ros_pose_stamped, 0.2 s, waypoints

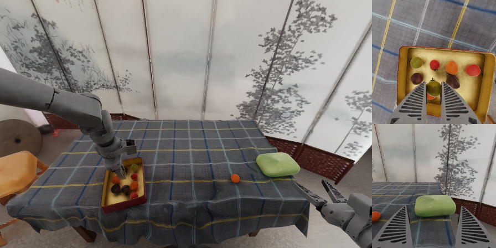R 405 -497 133, 97 0 -26, 0 -100 0, 119. L 503 305 70, 15 3 -99, -93 -35 -15, 35. Base. Camera 48 23 675, 82 -3 -57, -2 -100 2
right_pose: {position: {x: 0.4050, y: -0.4967, z: 0.1334}, orientation: {x: 0.792, y: 0.000, z: 0.610, w: 0.003}}
right_gripper: {position: 0.1189}
left_pose: {position: {x: 0.5027, y: 0.3046, z: 0.0696}, orientation: {x: -0.818, y: 0.569, z: -0.053, w: 0.054}}
left_gripper: {position: 0.0348}
base: {forward: 0.0000, left: 0.0000, turn_left: 0.000}

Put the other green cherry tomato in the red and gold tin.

right_pose: {position: {x: 0.4051, y: -0.4967, z: 0.1333}, orientation: {x: 0.792, y: 0.000, z: 0.610, w: 0.002}}
left_pose: {position: {x: 0.5041, y: 0.3052, z: 0.0576}, orientation: {x: -0.818, y: 0.569, z: -0.053, w: 0.054}}
left_gripper: {position: 0.0316}
